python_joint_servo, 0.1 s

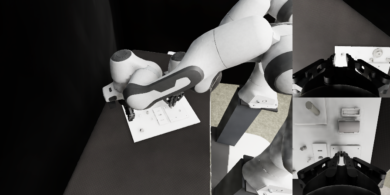R joints 48 19 -20 -136 15 153 26, 454 -19 52, 0 1 -100, -82 -57 -1, 11. L joints -15 20 12 -108 -4 127 -82, 621 207 186, -1 0 -100, 58 -81 -1, 32. Camera 407 676 890, 18 -63 -75, -96 -27 0
right.servo_j([0.842, 0.333, -0.345, -2.367, 0.262, 2.678, 0.461])
right.gripper.move(0.011)
left.servo_j([-0.253, 0.341, 0.201, -1.886, -0.077, 2.211, -1.423])
left.gripper.move(0.032)

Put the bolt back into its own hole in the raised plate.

right.servo_j([0.862, 0.242, -0.389, -2.332, 0.165, 2.515, 0.528])
right.gripper.move(0.000)
